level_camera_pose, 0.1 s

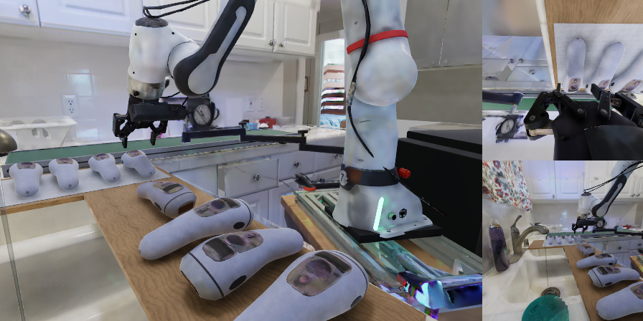R -298 139 819, -30 87 40, -80 0 -60, 77. Camera 237, 0 22 97, 100 0 0
R426535455470587540420500440077

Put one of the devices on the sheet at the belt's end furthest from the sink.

R425538456470587540420500440077
